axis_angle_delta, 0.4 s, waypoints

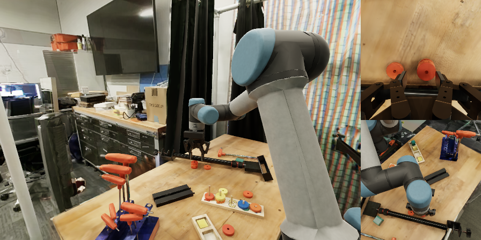R 617 -189 58, 0 0 -100, 89 46 0, 48. Camera 84 462 465, 68 -69 -24, -71 -70 -2

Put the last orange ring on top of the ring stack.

position: -5.1 -2.9 0.0; rotation: -0.49 -0.86 -0.13 0.4; gripper: 4.8
